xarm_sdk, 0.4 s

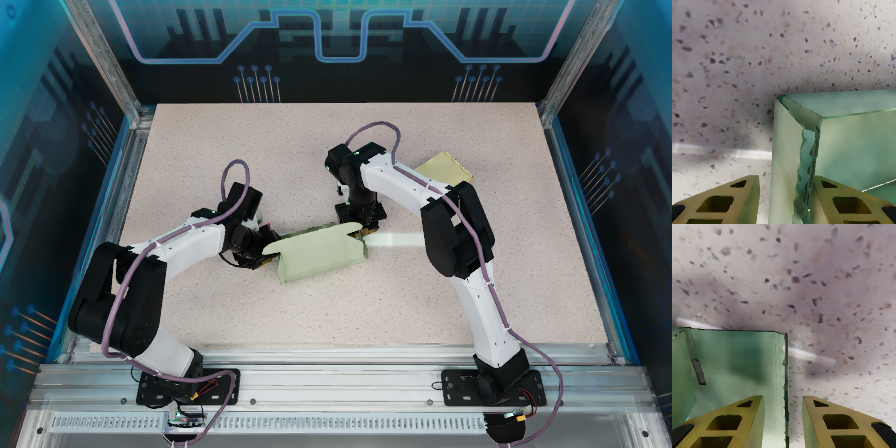R 343 -42 25, -10 2 -100, 30 -95 -5, 18. L 280 152 37, 20 -36 -91, 33 -85 41, 26. Camera -167 7 946, 50 0 -86, 0 -100 0
right.set_servo_cartesian([342.6, -42.1, 24.5, -177.3, 4.9, 17.5])
right.set_gripper_position(165)
left.set_servo_cartesian([280.1, 151.5, 37.1, 155.5, -2.9, 22.9])
left.set_gripper_position(234)

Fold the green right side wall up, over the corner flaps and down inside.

right.set_servo_cartesian([326.2, -47.4, 22.9, -177.5, 9.1, 16.9])
right.set_gripper_position(255)
left.set_servo_cartesian([280.0, 151.6, 37.1, 155.6, -2.8, 22.8])
left.set_gripper_position(241)
